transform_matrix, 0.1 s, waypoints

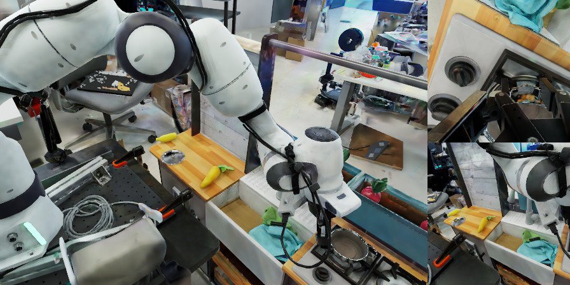R 607 -408 65, 11 -20 -97, 86 51 -1, 37. Camera 67 -587 743, 51 63 -59, 78 -63 0
matrix: -0.499 0.860 0.111 0.607 0.835 0.511 -0.204 -0.408 -0.232 -0.009 -0.973 0.065; gripper: 0.037

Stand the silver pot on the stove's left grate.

matrix: -0.473 0.873 0.123 0.616 0.845 0.488 -0.216 -0.410 -0.249 0.001 -0.969 0.059; gripper: 0.000
